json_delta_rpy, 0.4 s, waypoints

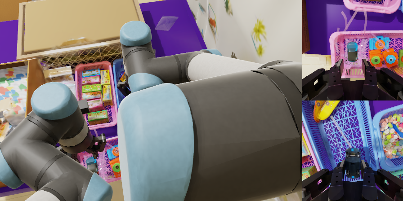R 477 -12 69, 0 0 -100, -17 -99 0, 29. L 281 151 106, 0 0 -100, 18 -98 0, 37. Camera -2 -3 806, 54 -5 -84, -10 -99 0

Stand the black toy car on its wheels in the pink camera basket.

{"right": {"position": {"x": 1.7, "y": 0.0, "z": 10.1}, "rotation": {"roll": 0.0, "pitch": -0.3, "yaw": 0.0}, "grip": 0.17}, "left": {"position": {"x": -0.1, "y": 0.1, "z": -0.1}}}
